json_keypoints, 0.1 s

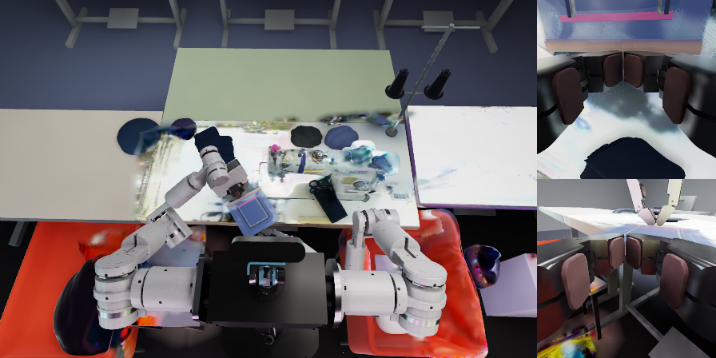R 311 44 5, 61 79 -9, 79 -62 -1, 17. L 499 150 6, 10 -16 -98, -50 84 -19, 13. Camera -129 -10 1393, 46 2 -89, 2 -100 -1
{"right": {"points": [237.7, -50.0, 15.2, 296.6, 55.7, 5.1, 325.8, 33.0, 4.8]}, "left": {"points": [487.3, 168.7, 123.6, 491.1, 163.7, 2.7, 507.7, 136.1, 8.8]}}

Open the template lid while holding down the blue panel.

{"right": {"points": [238.5, -50.6, 15.9, 296.9, 55.4, 5.8, 326.2, 32.8, 5.8]}, "left": {"points": [487.5, 166.4, 123.7, 490.9, 160.7, 2.7, 507.5, 133.0, 9.0]}}
